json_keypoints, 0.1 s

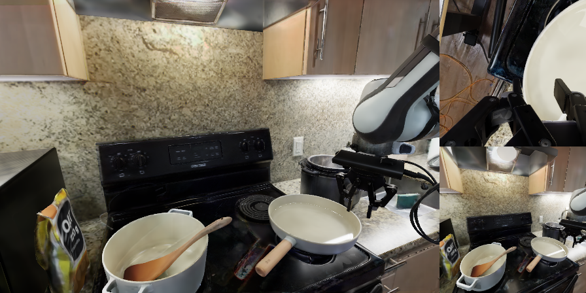R 305 -139 133, 0 2 -100, 95 32 1, 42. Camera 11 438 464, 86 -44 -26, -46 -89 -3
{"arm": {"points": [304.6, -141.4, 252.9, 275.4, -148.3, 132.7, 334.0, -128.7, 133.2]}}

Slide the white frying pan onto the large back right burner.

{"arm": {"points": [309.6, -162.1, 249.7, 283.0, -172.0, 129.0, 341.4, -150.7, 130.4]}}
